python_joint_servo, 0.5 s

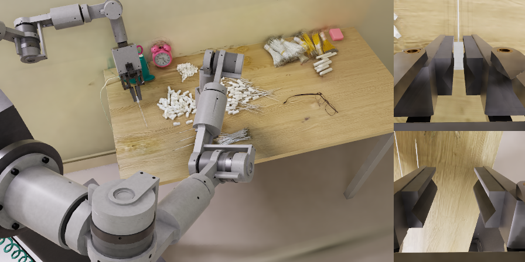R joints 156 -92 -109 -43 24 102 53, 509 -118 127, 1 0 -100, -31 -95 0, 33. L joints 47 83 -73 -55 -52 88 83, 475 241 52, -17 -44 -88, -93 36 0, 8. Camera -33 -652 1188, 40 43 -81, 73 -68 0
right.servo_j([2.718, -1.613, -1.895, -0.752, 0.413, 1.782, 0.922])
right.gripper.move(0.033)
left.servo_j([0.824, 1.446, -1.280, -0.966, -0.909, 1.541, 1.450])
left.gripper.move(0.008)

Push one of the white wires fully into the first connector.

right.servo_j([2.711, -1.617, -1.899, -0.753, 0.413, 1.782, 0.919])
right.gripper.move(0.034)
left.servo_j([0.828, 1.450, -1.277, -0.949, -0.904, 1.525, 1.460])
left.gripper.move(0.004)
